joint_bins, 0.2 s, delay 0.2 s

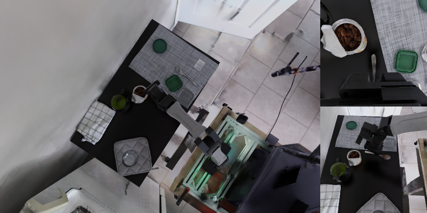R joints -10 127 101 -48 2 4, 442 -83 50, 26 -8 -96, -26 -97 1, 5. Camera 414 -2 1190, 3 -5 -100, -82 -58 0

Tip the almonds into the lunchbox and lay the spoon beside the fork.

128 128 128 128 128 128 0
